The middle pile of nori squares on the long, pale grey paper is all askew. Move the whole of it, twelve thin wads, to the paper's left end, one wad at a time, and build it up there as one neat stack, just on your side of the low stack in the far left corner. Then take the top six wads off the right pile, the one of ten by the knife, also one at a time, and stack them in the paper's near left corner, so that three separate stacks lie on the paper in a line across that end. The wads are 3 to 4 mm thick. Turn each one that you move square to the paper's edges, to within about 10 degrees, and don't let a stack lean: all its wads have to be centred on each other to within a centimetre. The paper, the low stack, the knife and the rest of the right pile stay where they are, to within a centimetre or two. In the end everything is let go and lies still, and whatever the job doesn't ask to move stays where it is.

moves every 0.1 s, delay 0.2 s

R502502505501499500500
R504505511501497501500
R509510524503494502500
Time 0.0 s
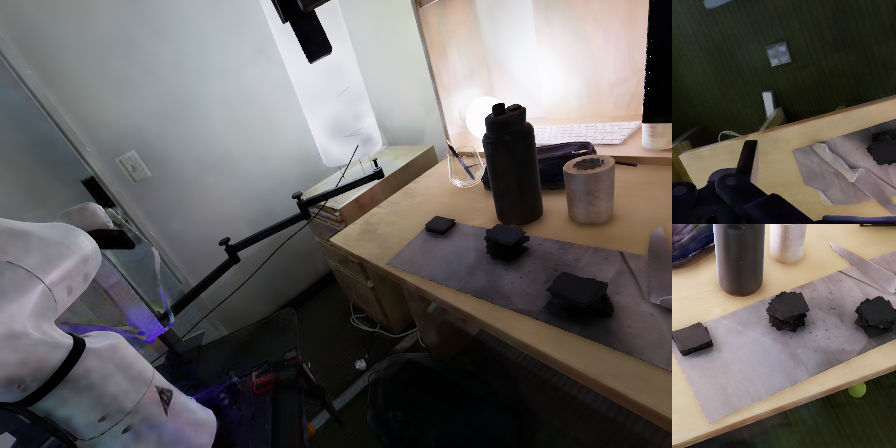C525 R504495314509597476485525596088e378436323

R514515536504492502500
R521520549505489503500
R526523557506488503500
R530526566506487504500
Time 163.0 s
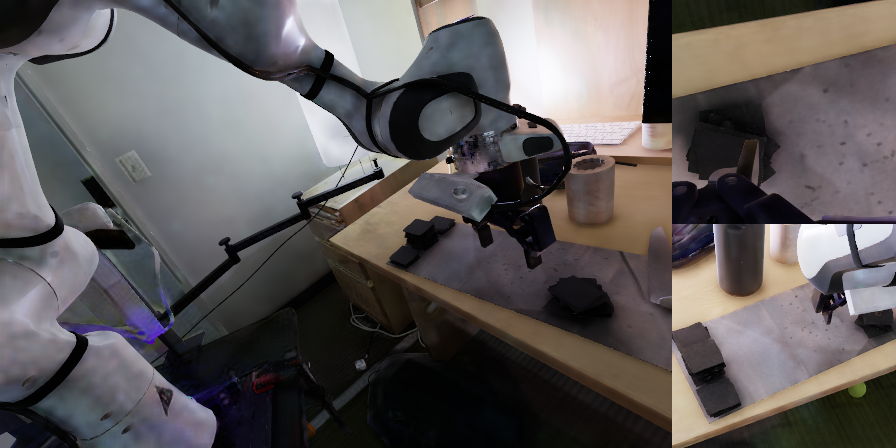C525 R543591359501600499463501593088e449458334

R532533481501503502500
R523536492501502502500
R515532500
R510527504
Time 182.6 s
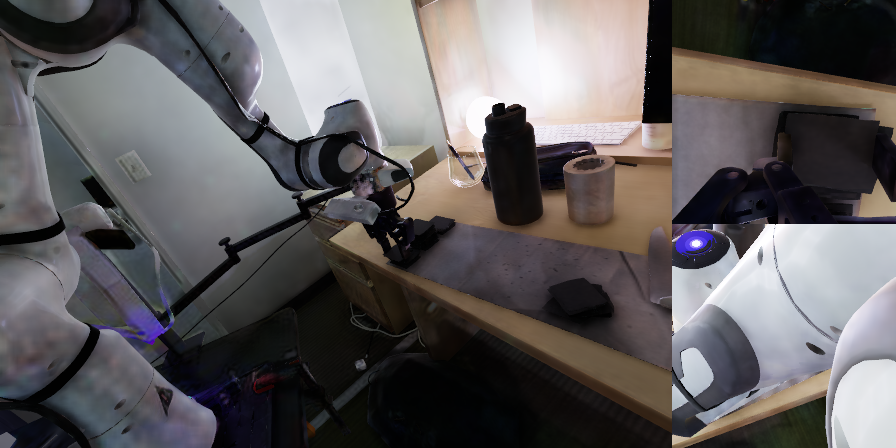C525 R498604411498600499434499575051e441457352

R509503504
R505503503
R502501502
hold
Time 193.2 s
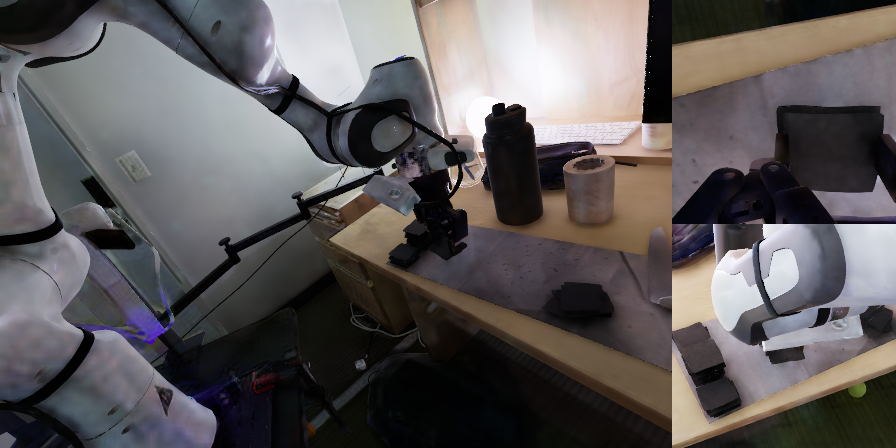C525 R521595391498600502461498592054e443455344

R460506544499489498490
R468512537499489498490
R482518524499492499490
R492522515499494499490
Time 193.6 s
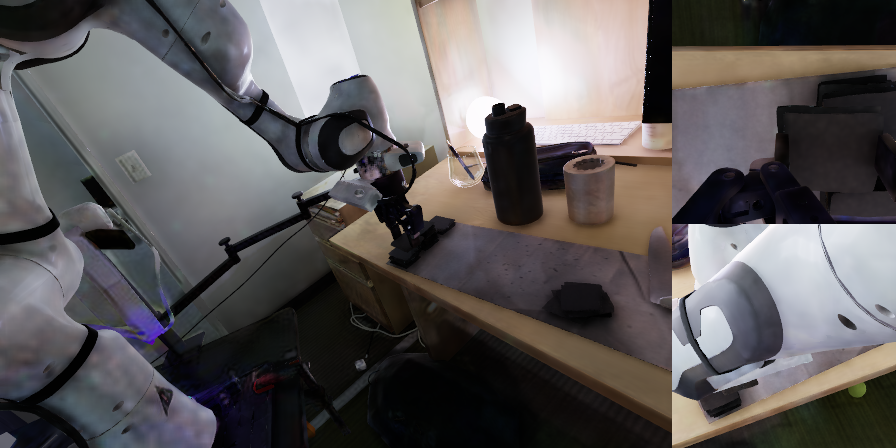C525 R504596407499600501447498585054e438453349

R501522508
R506521505
R508517504
R509513504
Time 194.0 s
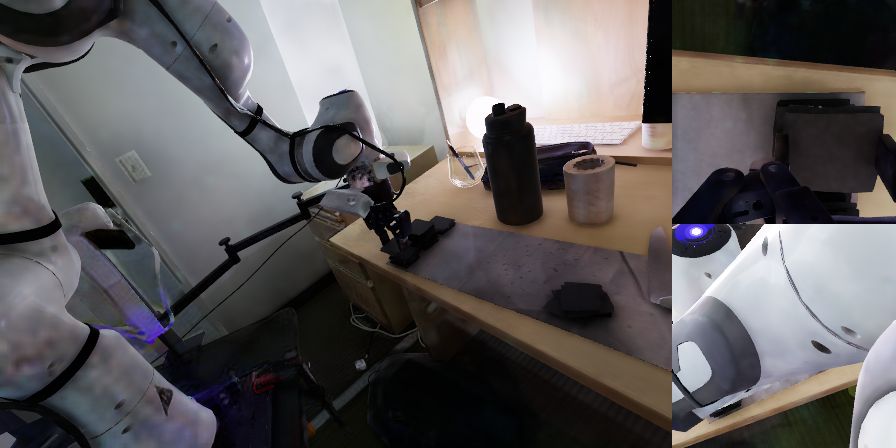C525 R499600411499600501440499580054e439454351

R510508504
R510506504
R511504504
R511504504
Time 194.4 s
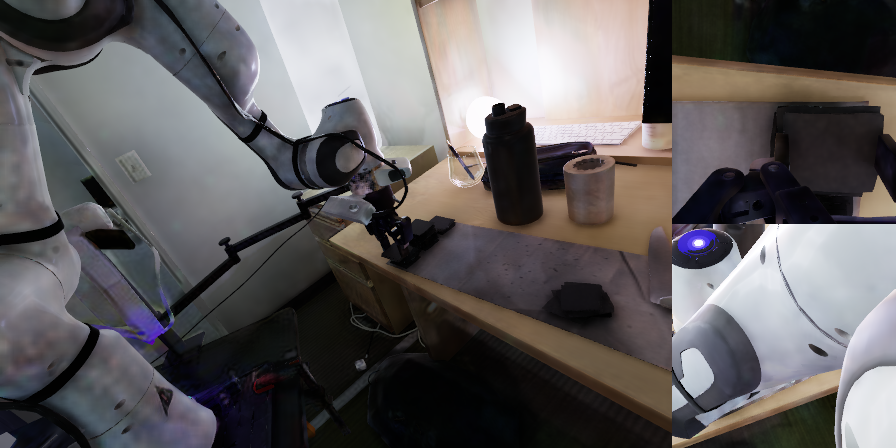C525 R498603411498600501440498580054e440456352

R510504504
R510504504
R509504504
R507504505
R504503504
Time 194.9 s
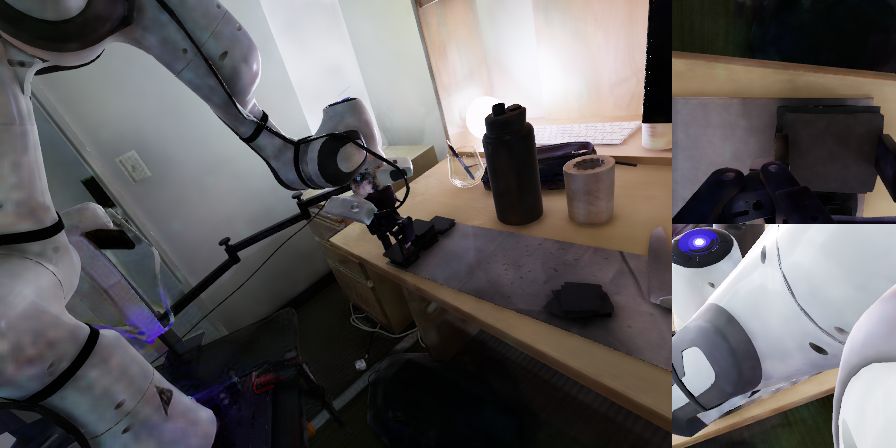C525 R499603411499600501440499580054e441456352

R501501502
hold
R499498499
R499498498
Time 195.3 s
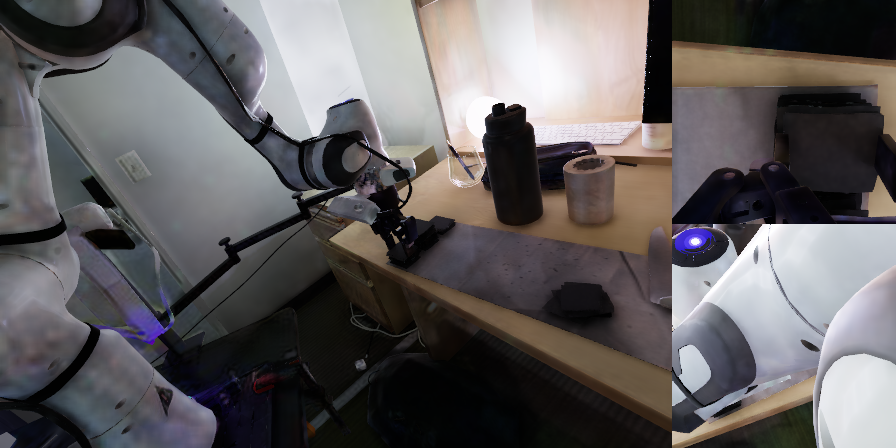C525 R501604413500600501441499581054e442457353

R499498498
R499498498
R499498498
R499498498
R499498498
R499498498
R499498498
R499498498
R499498498
R498499498
R498499498
R498500498
R498500499
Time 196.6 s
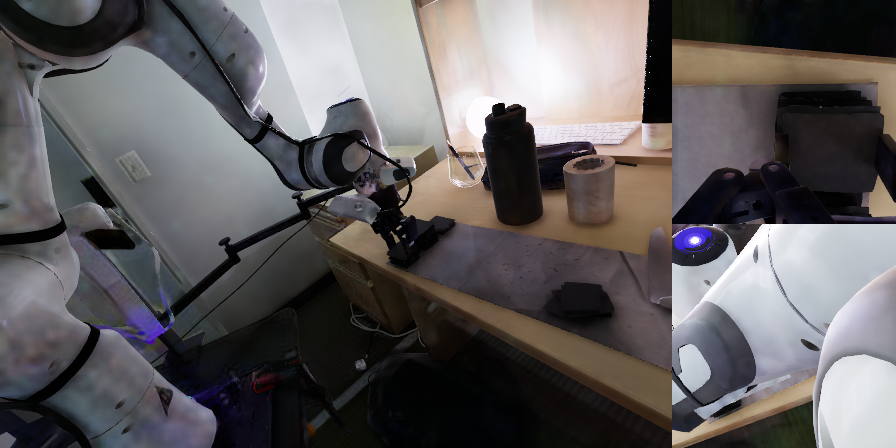C525 R501604413500600501441500581054e442457353

R498500499
hold
hold
hold
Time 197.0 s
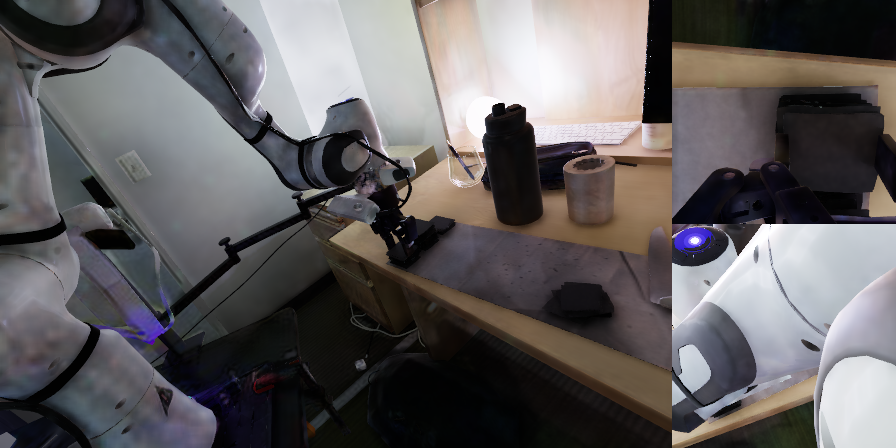C525 R501604412500600500441500581054e441457353

hold
hold
R500500501500500500534
R500500501500500500534
R500500501500500500534
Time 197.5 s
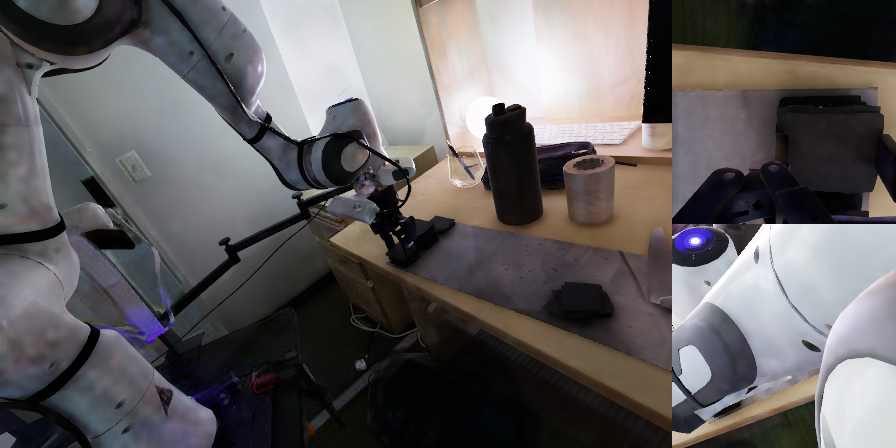C525 R501604412500600500441500581054e441457353

R500500501500500500528
R500500501500500500519
R500500501500500500510
R500494501
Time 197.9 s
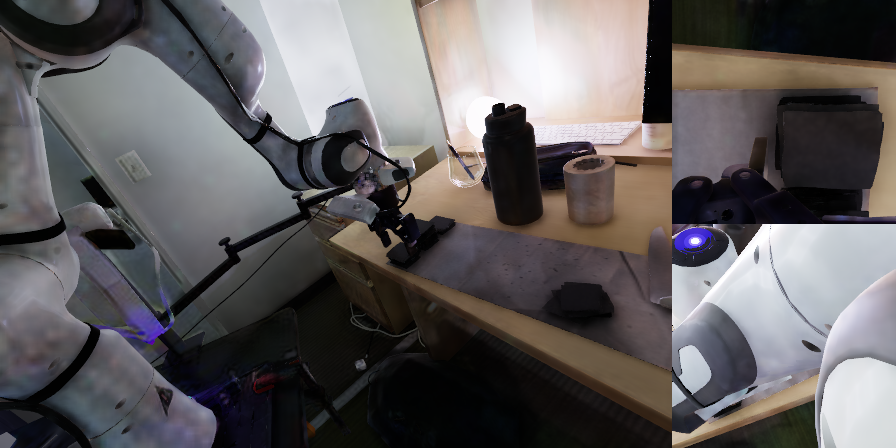C525 R501604412500600500441500581082e441457353

R500488501
R501474501
R502462501
R508447502
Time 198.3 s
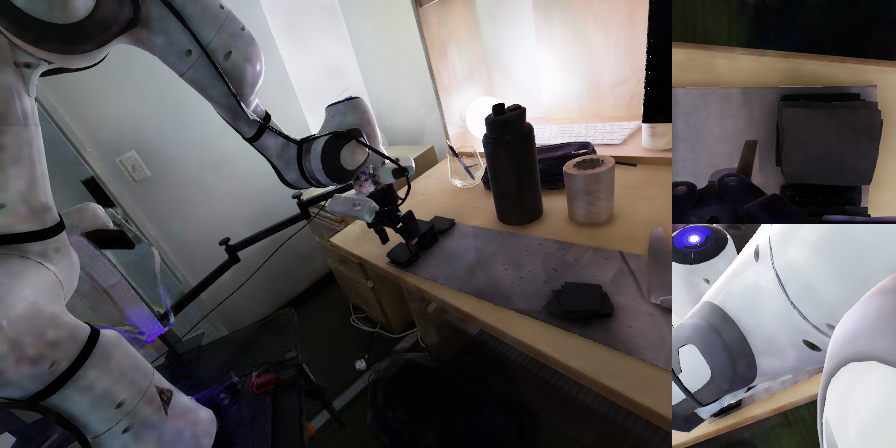C525 R501602412500600500441500581088e440456353

R514438503
R521440505
R525448507
R523462509502499502500
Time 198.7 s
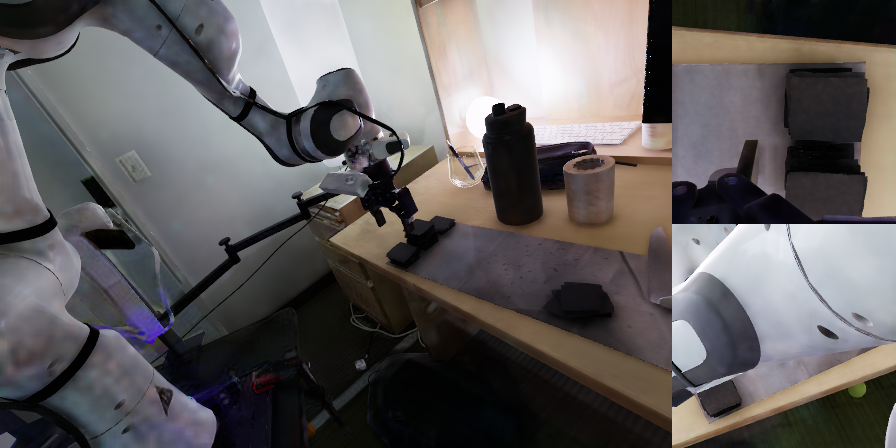C525 R504588412501600498442502581088e435451349

R520474510502499503500
R515485510503499503500
R512491509503498503500
R508496508503498503500
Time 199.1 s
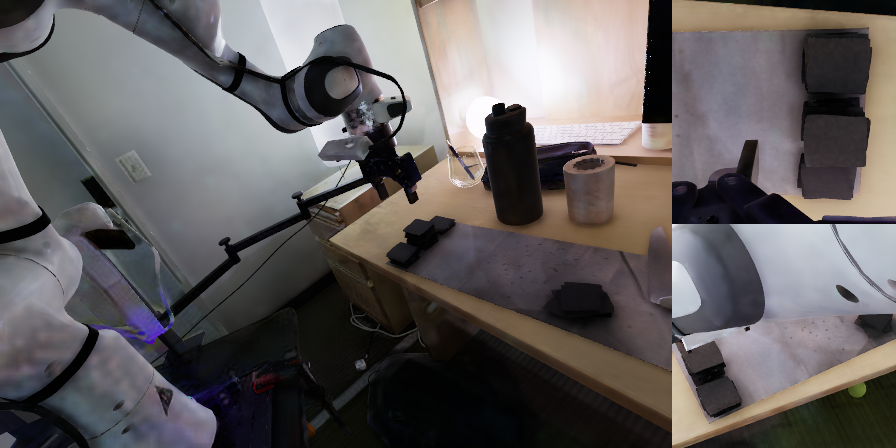C525 R510575413502600498442503582088e431448347

R506498508503498503500
R504500508503499503500
R503501508503499503500
R503502508502499503500
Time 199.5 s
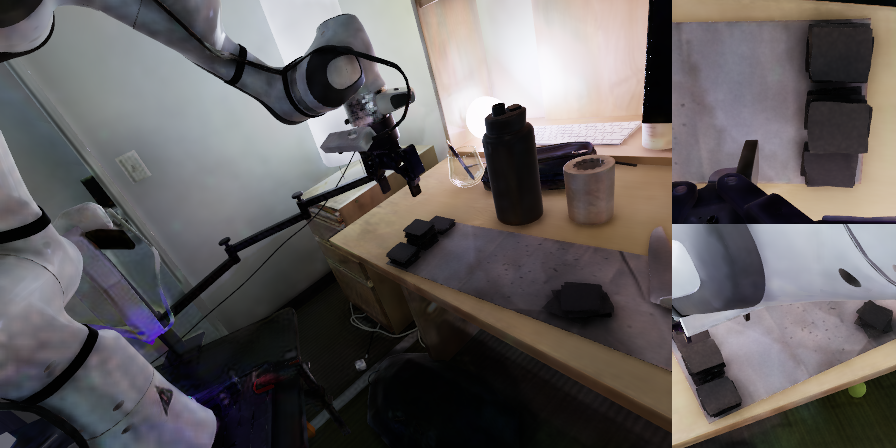C525 R512572413502600498442503581088e431448347

R503502508502499502500
R503503508503499502500
R503503508503499502500
R503503507502499502500
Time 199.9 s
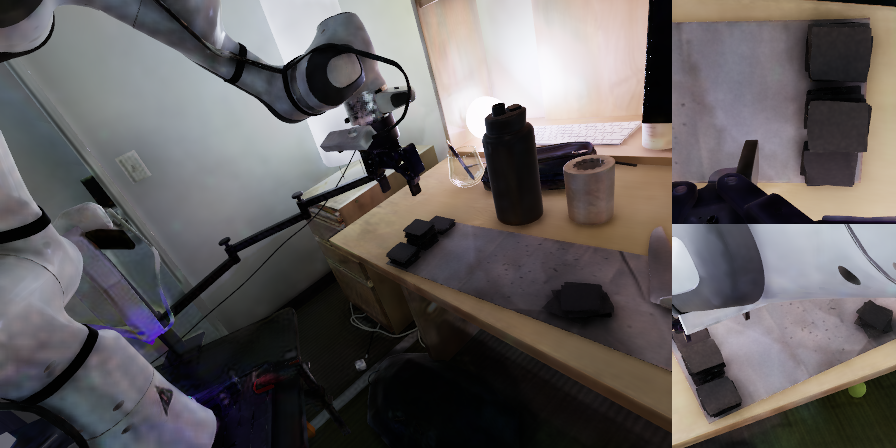C525 R512572413502600498442503581088e432448347

R504504505
R503503503
R501502502
hold
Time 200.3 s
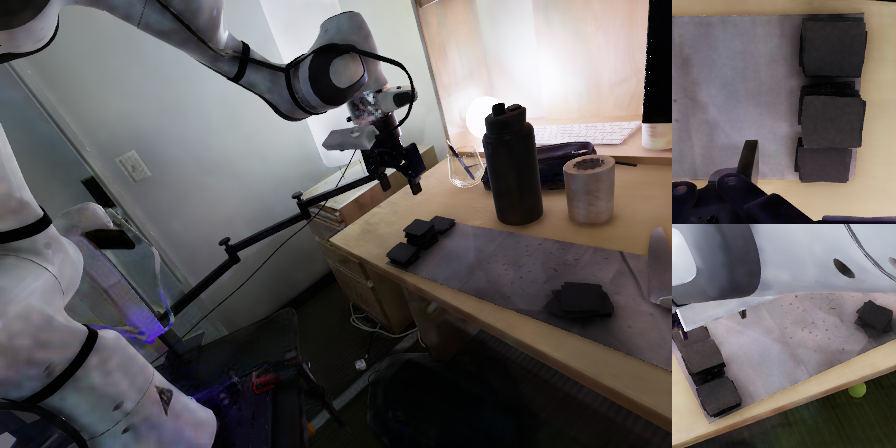C525 R513572415500600500441500581088e433449347

hold
hold
hold
hold
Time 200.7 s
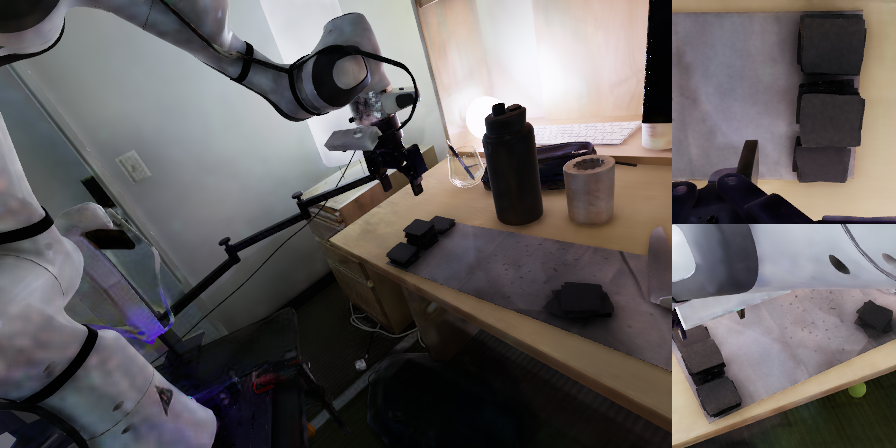C525 R513573415500600500441500581088e434449347

hold
hold
hold
hold
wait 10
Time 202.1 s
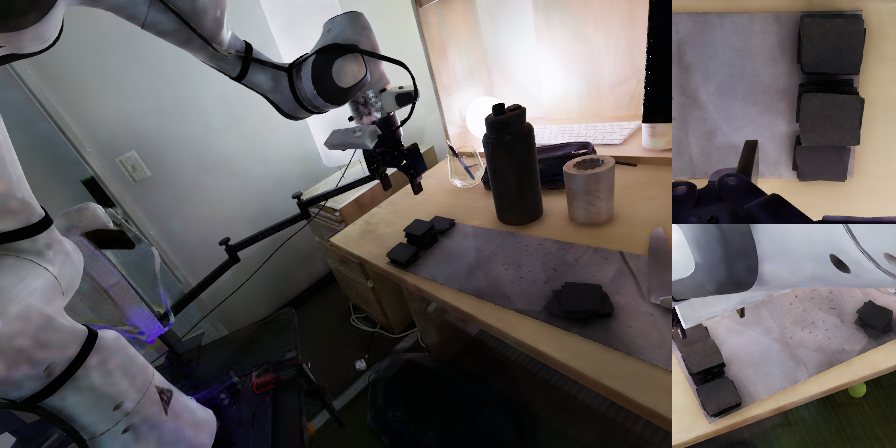C525 R513572415500600500441500581088e433449347

hold
hold
hold
hold
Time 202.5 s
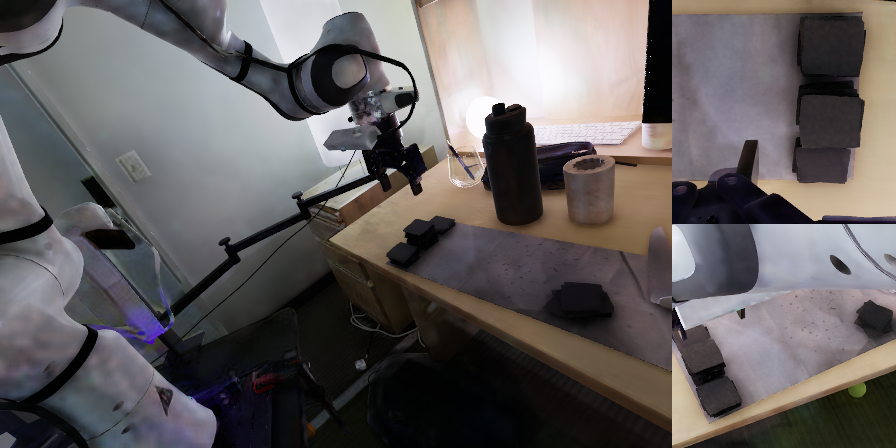C525 R513573415500600500441500581088e433449347

hold
hold
hold
hold
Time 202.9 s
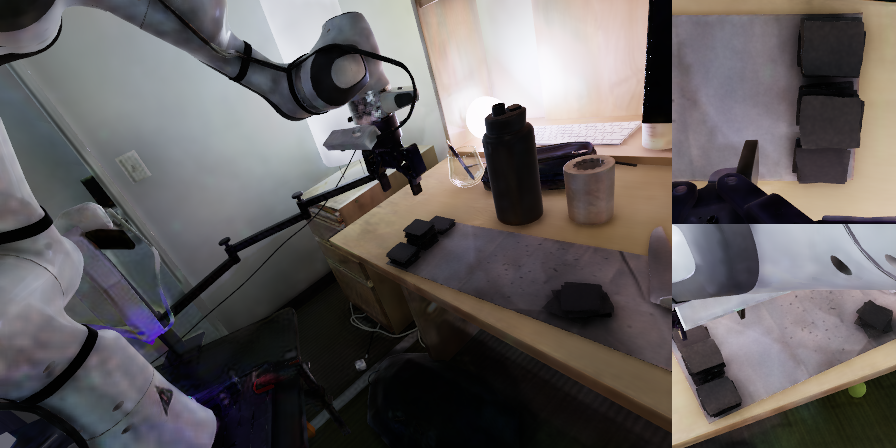C525 R513572415500600500441500581088e433449347

done
